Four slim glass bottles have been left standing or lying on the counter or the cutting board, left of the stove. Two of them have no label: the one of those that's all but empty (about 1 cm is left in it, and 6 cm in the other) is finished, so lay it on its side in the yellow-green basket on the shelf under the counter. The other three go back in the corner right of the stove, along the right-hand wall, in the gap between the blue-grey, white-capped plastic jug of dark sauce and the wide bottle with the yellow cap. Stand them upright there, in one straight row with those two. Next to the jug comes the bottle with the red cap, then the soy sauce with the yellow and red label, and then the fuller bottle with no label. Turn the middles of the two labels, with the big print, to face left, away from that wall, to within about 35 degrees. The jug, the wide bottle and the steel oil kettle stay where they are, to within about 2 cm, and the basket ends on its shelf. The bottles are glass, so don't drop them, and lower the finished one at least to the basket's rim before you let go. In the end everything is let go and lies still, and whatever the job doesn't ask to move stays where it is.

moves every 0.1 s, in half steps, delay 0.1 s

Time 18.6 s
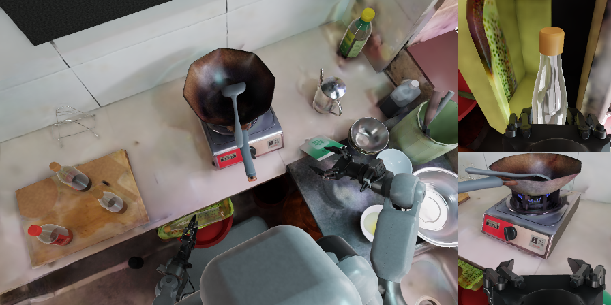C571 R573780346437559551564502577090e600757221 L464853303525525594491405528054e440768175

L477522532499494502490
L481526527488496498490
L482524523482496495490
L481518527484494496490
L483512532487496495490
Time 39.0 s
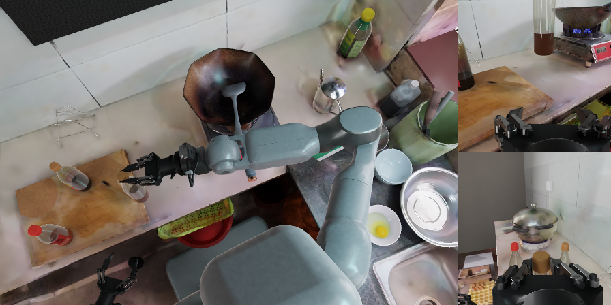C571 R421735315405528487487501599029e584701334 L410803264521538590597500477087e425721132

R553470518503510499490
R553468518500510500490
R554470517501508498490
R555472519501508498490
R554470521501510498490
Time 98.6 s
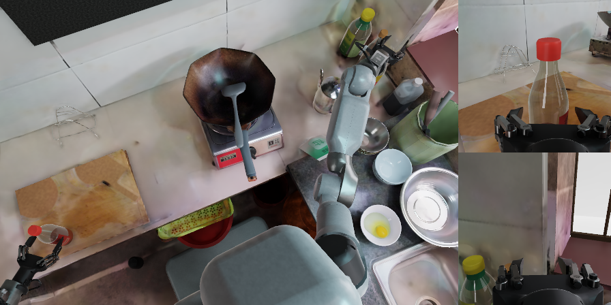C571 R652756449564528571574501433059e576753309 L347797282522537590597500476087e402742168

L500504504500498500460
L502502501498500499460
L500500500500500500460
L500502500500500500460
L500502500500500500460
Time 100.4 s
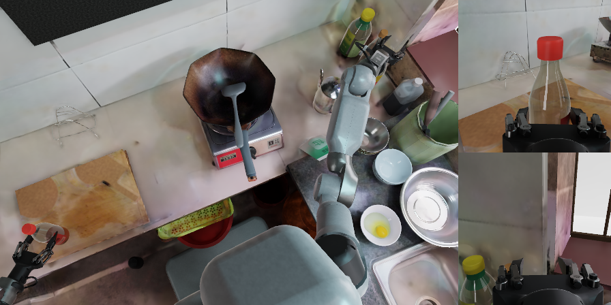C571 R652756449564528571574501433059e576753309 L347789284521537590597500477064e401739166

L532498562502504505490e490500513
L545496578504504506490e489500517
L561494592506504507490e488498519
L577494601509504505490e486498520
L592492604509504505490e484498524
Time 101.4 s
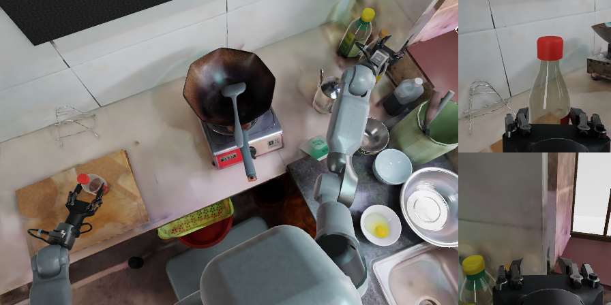C571 R652756449564528571574501433059e576753309 L384788327518529594597510478064e394738176

L653490548506502496490e480488531
L653490531504500495490e480486531
L647492514501500496490e480486529
L641496497500500494490e483486528
L628498481498496493490e481484527
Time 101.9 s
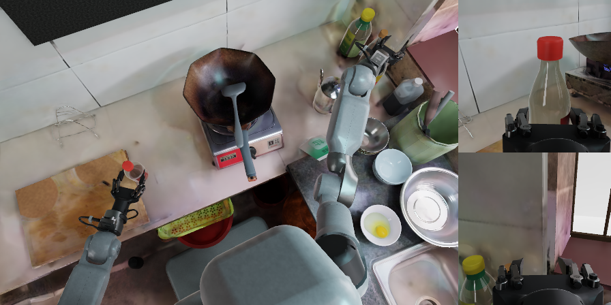C571 R652756449564528571574501433059e576753309 L418787336516525595598508481064e390735184

L616500468496496494490e482482525
L605500457494496493490e484482524
L588504450493494495490e485482522
L577506446491496496490e486484518
L562504445491496496490e487484516
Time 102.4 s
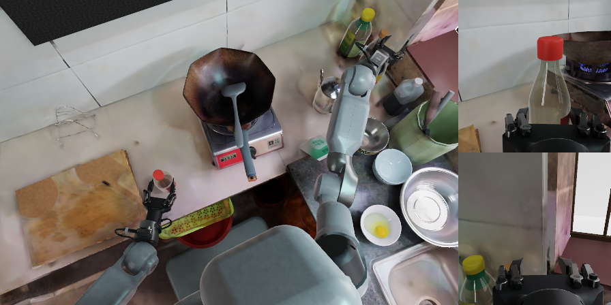C571 R652756449564528571574501433059e576753309 L443789327510529595599503488064e386731190

L546504447491494496490e490484513
L538504452493494497490e491488512
L529502460494496498490e494490510
L520500469494498498490e495492507
L511498483e497494503
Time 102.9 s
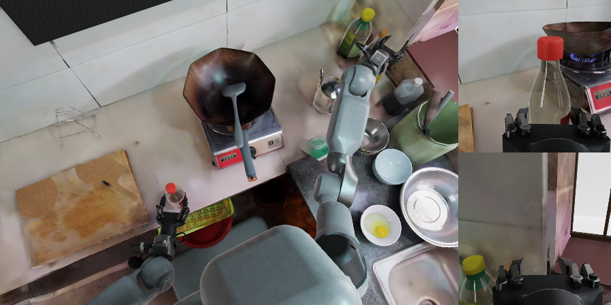C571 R652756449564528571574501433059e576753309 L452791315506536593600500493064e383728193

L504496495e499498502
hold
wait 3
R503496499501498498500e507502494
R506486496504492495500e524508482
R508470495506486490500e547514460
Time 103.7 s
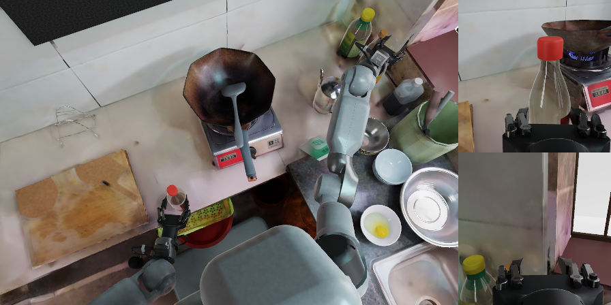C571 R652756449563527573575501434059e578753307 L453791314506537593600500494064e383727194

R505452491511478483500e571516444
R484440492512468479500e588512427
R452438490509460476500e601504417
R409440491506450474500e607488411
R365456484503442475500e610474410
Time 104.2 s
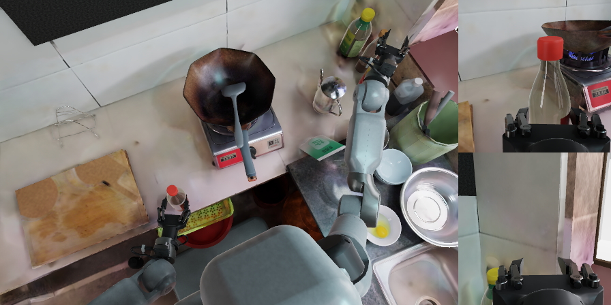C571 R644743448543512590590496457059e596755292 L453790314506537593600500494064e383727194

R327478471499436476500e607460413
R300510457493434478500e599448422
R291534441487436484500e587440435
R299556426484440487500e573438449
R326556422484448492500e558442462
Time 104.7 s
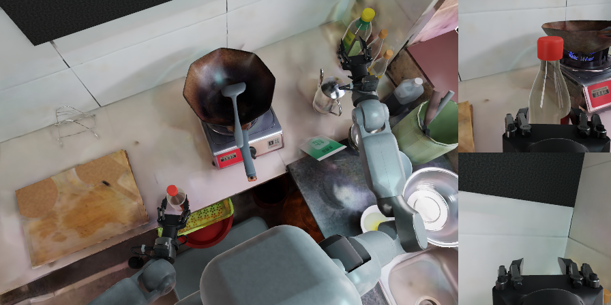C571 R597742439490512599598483513059e619745274 L453790314506537593600500494064e383727194

R369554430485462494500e542454475
R422534453491478496500e525470486
R466516478496490499500e511486494
R491504495
hold
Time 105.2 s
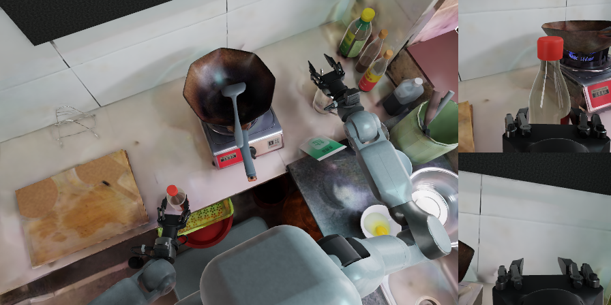C571 R574750427467521592591482536059e627737269 L453790314506537593600500494064e383727194

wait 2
R532502517501510503500e496506505
R624506552502538507500e480524514
R727522577501568515500e462544526
R781550566495586524500e447554537
R773582533490588526500e438554545
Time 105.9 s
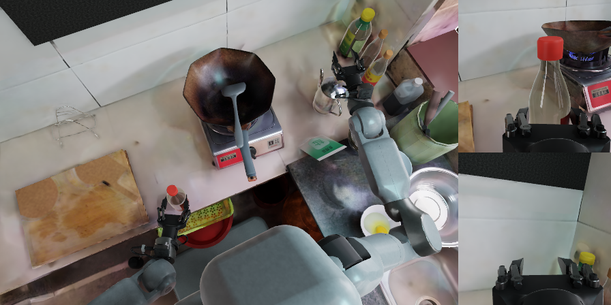C571 R606753437499519598599488503059e622742272 L453790314506537593600500494064e383727194

R712590501489572524500e442546544
R622570489492544516500e458528531
R545532494497518507500e482512514
R506508500
hold
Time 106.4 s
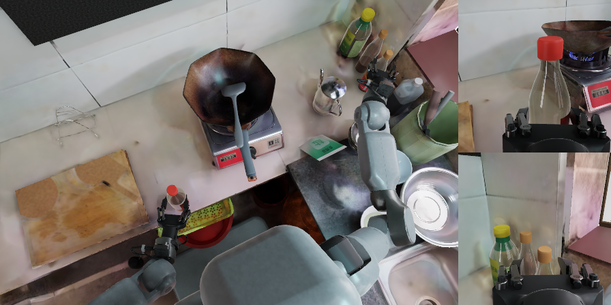C571 R643768438537528589592500461059e613749279 L453790314506537593600500494064e383727194

hold
R503504499
R503504499
hold
hold
hold
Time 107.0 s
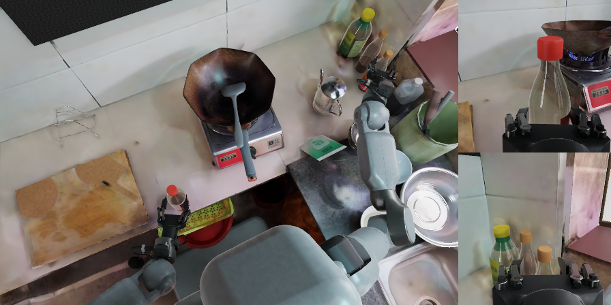C571 R643768438538528588592500461059e613749280 L453790314506537593600500494064e383727194

R515502517
R528504532
R529502535
R524500533
R515502527
R513502522
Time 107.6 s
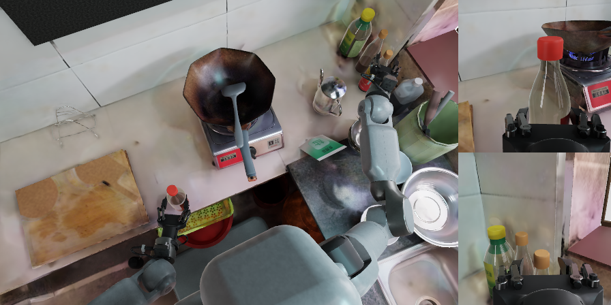C571 R648770445538528588592501461059e612747285 L453790314506537593600500494064e383727194

R506498513500500500460
R503496503500500500460
R500496500500500500460
R500498500500500500471
R500498500500500500473
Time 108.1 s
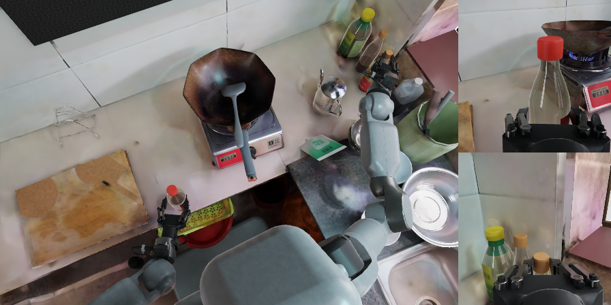C571 R649770447538528588592501460028e611746288 L453790314506537593600500494064e383727194

R500498500500500500473
R500498500500500500473
R510486508
R517476517
R524476522
R521478523
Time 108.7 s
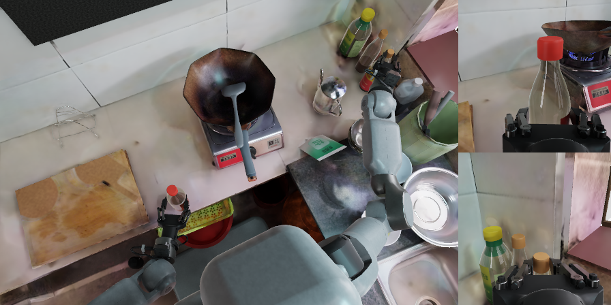C571 R651770448538530588592501461028e611745290 L453790314506537593600500494064e383727194

R520482521
R516482519
R511482515
R510482513
R511484511
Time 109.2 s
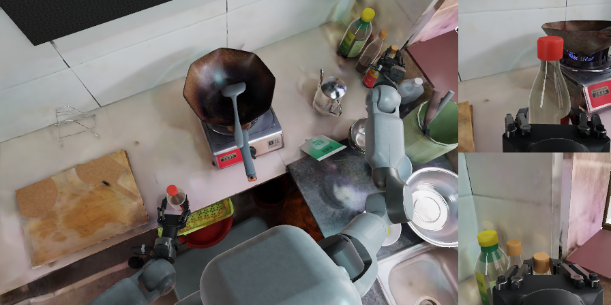C571 R655769452538530588592501460028e611743294 L453790314506537593600500494064e383727194

R511484511
R510484513
R508486512
R507484509
R504484506
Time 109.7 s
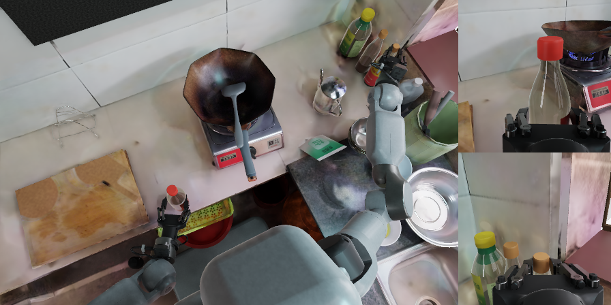C571 R657769453538530588592501460028e610742296 L453790314506537593600500494064e383727194

R502484505
R502486505
R502486505
R500484504
R501488503
R499492502
